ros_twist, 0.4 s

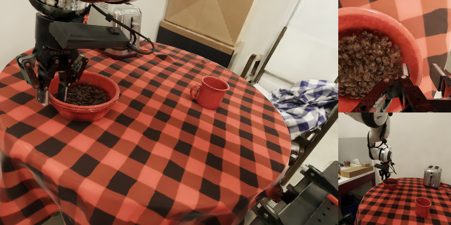R 605 326 65, -5 13 -99, -32 94 14, 37. Camera 186 419 349, 57 -60 -55, -59 -77 24

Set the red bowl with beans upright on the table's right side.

twist: {linear: {x: -0.004, y: -0.003, z: 0.002}, angular: {x: 0.00, y: 0.00, z: 0.00}}
gripper: {position: 0.023}
